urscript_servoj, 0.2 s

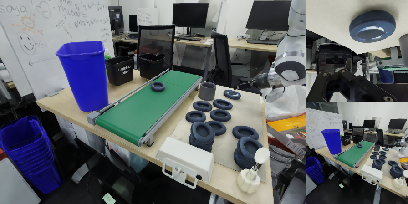R joints 1 45 -42 -117 127 122 -133, 593 -353 81, 83 5 -55, -3 100 4, 89. Camera 180 481 465, 72 -45 -53, -53 -85 0
servoj([0.0167, 0.7919, -0.7275, -2.0496, 2.2228, 2.1257, -2.3184])
rq_move(0)

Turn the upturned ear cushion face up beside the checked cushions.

servoj([0.0467, 0.7673, -0.7559, -2.0772, 2.1811, 2.1759, -2.3190])
